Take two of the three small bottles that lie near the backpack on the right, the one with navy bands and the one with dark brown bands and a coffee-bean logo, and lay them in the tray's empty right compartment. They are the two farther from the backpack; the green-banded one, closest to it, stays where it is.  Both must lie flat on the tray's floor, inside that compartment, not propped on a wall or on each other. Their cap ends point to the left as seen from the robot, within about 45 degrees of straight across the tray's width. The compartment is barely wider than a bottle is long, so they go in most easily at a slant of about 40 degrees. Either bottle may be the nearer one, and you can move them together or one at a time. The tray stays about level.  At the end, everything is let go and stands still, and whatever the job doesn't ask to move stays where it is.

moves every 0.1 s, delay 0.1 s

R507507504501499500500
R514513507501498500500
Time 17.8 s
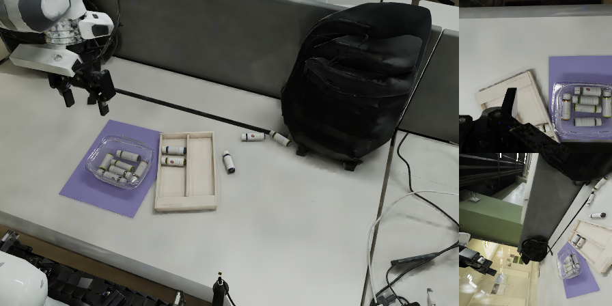C553 R421679411501597475407510535088e386600313

R524523512502496501500
R533530515502494501500
R537532516503493501500
R539533517503492500500
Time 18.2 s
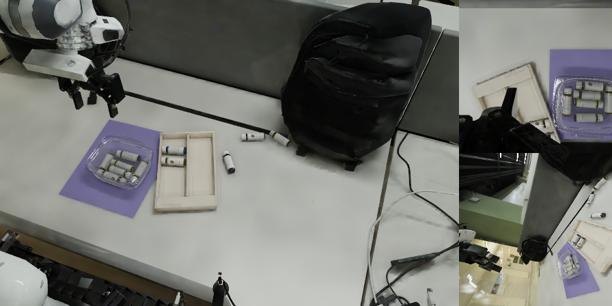C553 R425684414501597477406509533088e388600316

R539533518503491500500
R539532518503491500500
R530524513502493500500
R531524513503493500500
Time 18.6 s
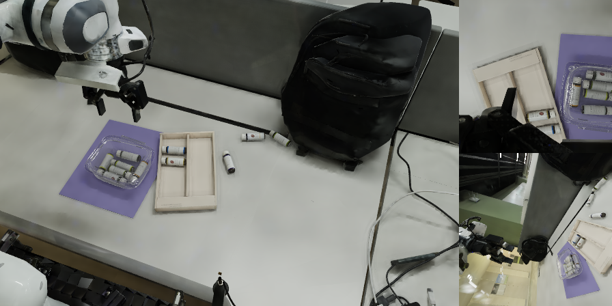C553 R435694419501598480404507527088e391600323

R533525515503492500500
R537527517504491500500
R530522513503492499500
R532524514503492500492
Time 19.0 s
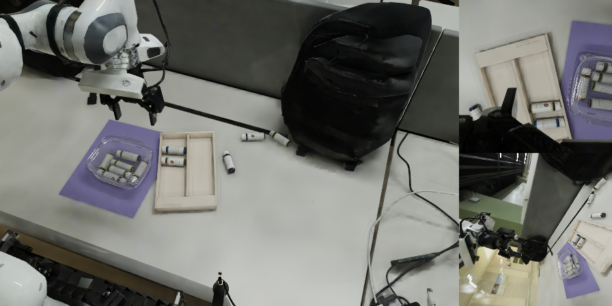C553 R443702423501599483402505521088e394600329

R533525516503492500492
R537527518504491500493
R531521516503493500500
R532522517503492500492
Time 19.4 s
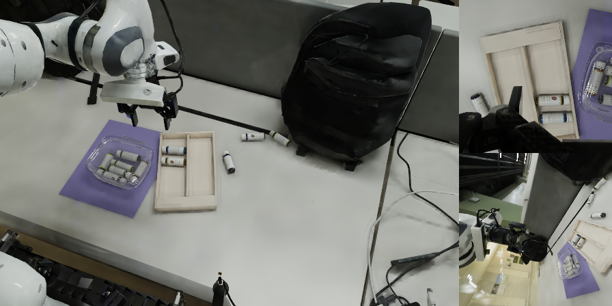C553 R451710426502599486401504514080e398602334

R533524520503492501492
R536527522504491501492
R530522519503493501500
R531524520504493502492
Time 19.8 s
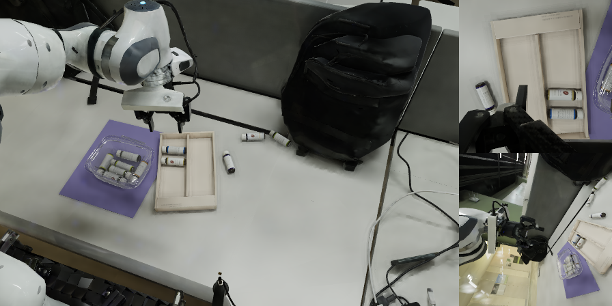C553 R459717429503599489400504507072e402604341

R532525521504492502492
R536527523505491502494
R531521519504493501500
R532524520504493501493
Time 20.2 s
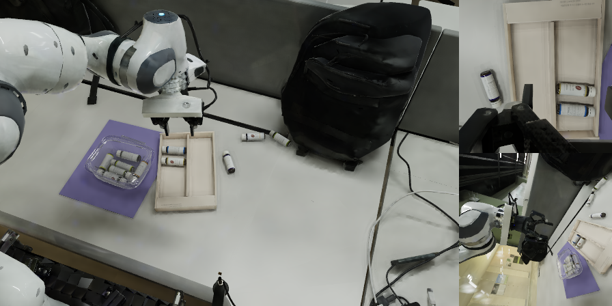C553 R466725433503600492400503500063e406607348

R533525522504492502493
R536528524505491502494
R530523520504493501500
R531526520504493501492
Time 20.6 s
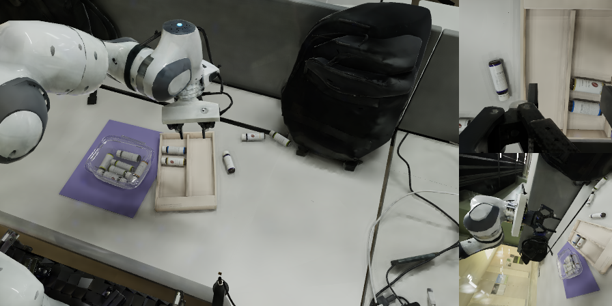C553 R474732437502600495400502493056e411611354

R531528522504493501492
R534531524505492502492
R528525521504494502500
R529528521504494502495
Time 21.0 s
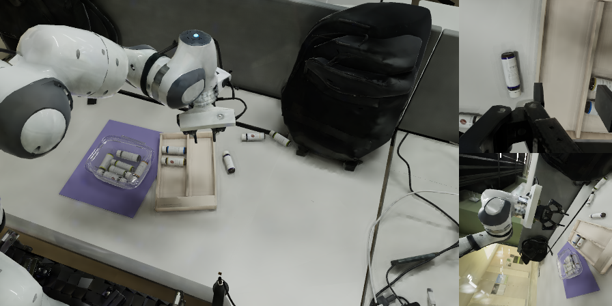C553 R482740441501600498401501487048e417616360

R529531523504493501495
R531534525505492501500
R526528521505494501500
R525532520505494501500
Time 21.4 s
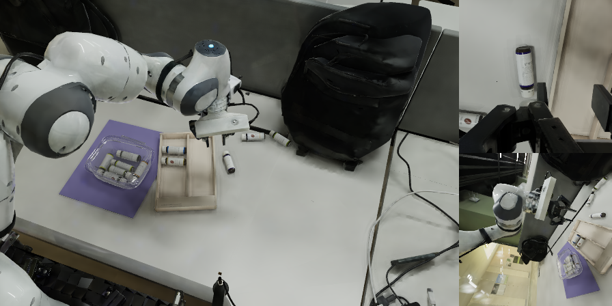C553 R488749445500600500402501482043e423623365

R524533520504494501500
R523534520504494501500
R520528519504495501500
R517526517504497501500
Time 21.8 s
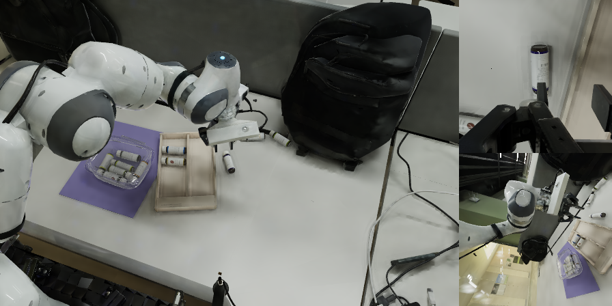C553 R493759447500600502403500477043e428630369

R514523515503498501500
R511520513503498501500
R510517512503498501500
R509514511503499500500
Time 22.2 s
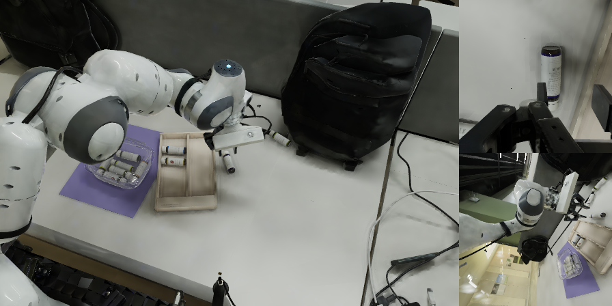C553 R496766449499600502403500475043e431636372

R508510510503499500500
R507508510503499500500
R506508509
R506509508
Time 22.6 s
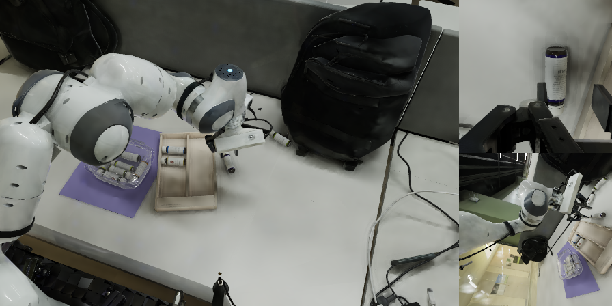C553 R497769450499600503403500475043e433638373

R506510508
R506508507
R505505508
R505502507
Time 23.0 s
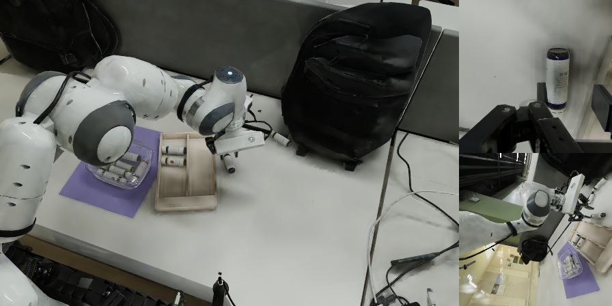C553 R497772450499600503403500475043e433640374

R505500507
R505499507
R505500507
R505500506
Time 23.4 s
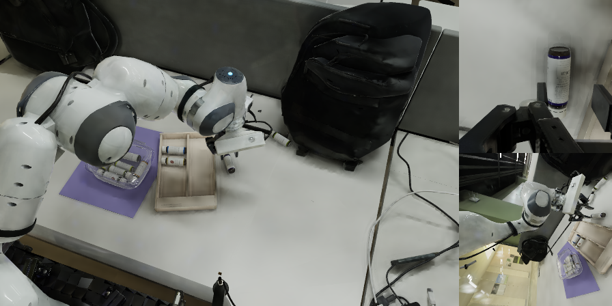C553 R497772451499600504403500475043e434640374

R504501504
R502501502
hold
hold
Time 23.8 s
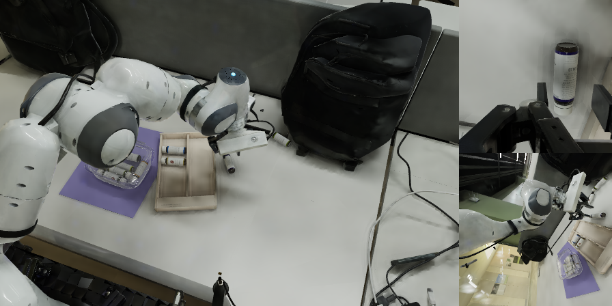C553 R498772452499600505403500474043e434641374

hold
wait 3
R498508501
R496517503500499500500
R495524504
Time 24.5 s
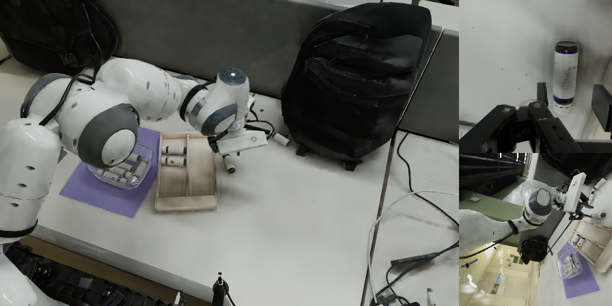C553 R498772452499600505403500474043e435642374

R496527505500498500500
R498525504
R500518504
R501513503
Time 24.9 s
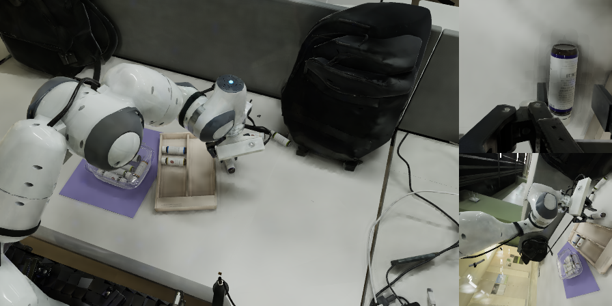C553 R496779453498600505404500473043e436645376

R502510503
R502509503
R501508503
R501509502
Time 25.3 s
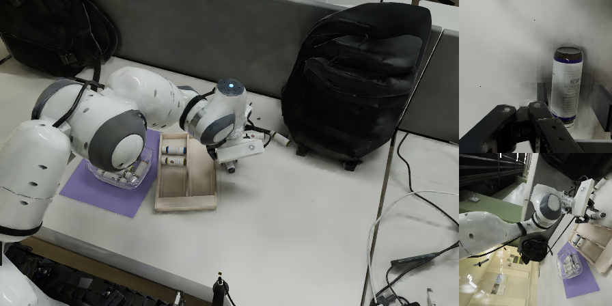C553 R497782453498600505404500473043e436648377

R500510502
R500509502
R500506502
R501504502
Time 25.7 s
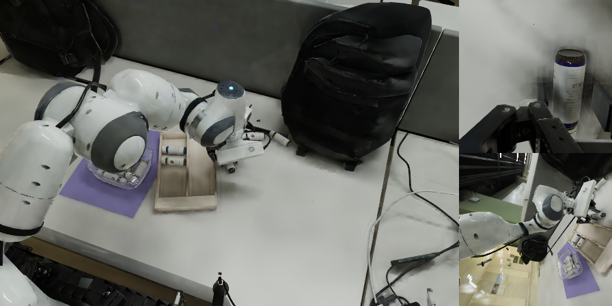C553 R496785453498600506404500473043e437649377

R501502501
hold
hold
hold
R500501501499500500460
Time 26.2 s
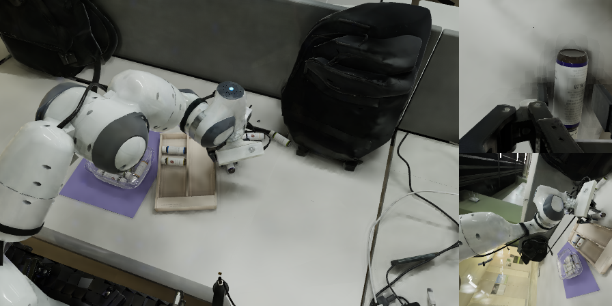C553 R497785454498600506404500472043e437650378

R500501500499500500460
R500500500499500500460
R500500500499500500469
R499500499499500500477
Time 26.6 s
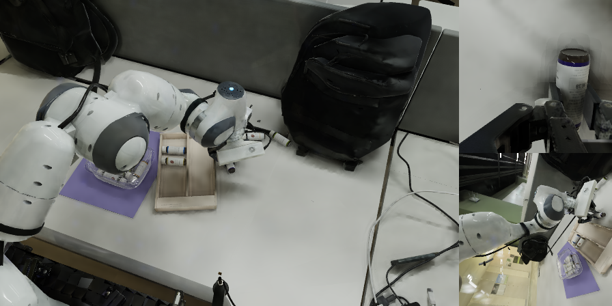C553 R497786454498600506404500472023e437650378

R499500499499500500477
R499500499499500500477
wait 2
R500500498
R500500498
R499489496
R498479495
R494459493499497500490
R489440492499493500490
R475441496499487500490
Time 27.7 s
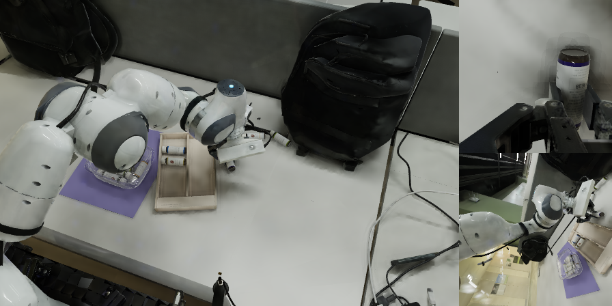C553 R497782455499600505404500471023e436649377

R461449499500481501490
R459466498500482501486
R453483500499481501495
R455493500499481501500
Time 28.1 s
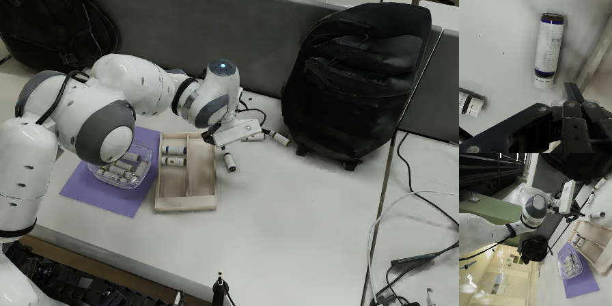C553 R490769458498600506410501457000e433640375

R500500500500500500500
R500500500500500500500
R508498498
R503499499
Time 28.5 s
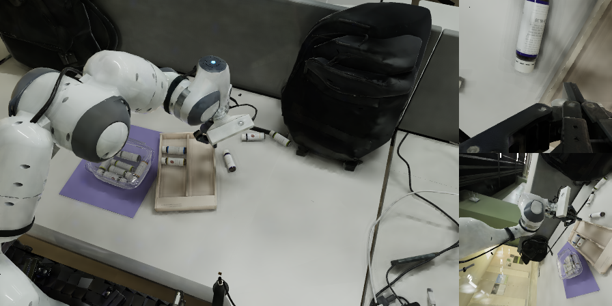C553 R486769459498600504413501451000e431639375

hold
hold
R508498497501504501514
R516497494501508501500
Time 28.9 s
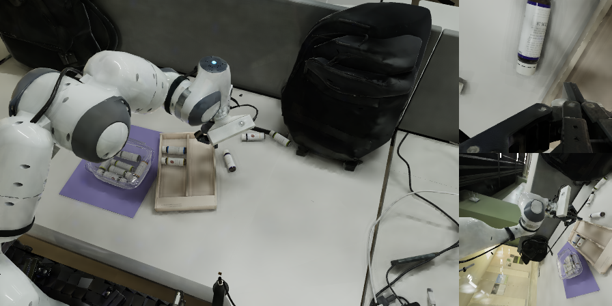C553 R486769459498600504413501451001e431639375

R515498494501508501500
R517499493501509501532
R515500494501510502530
R514501495501510502527
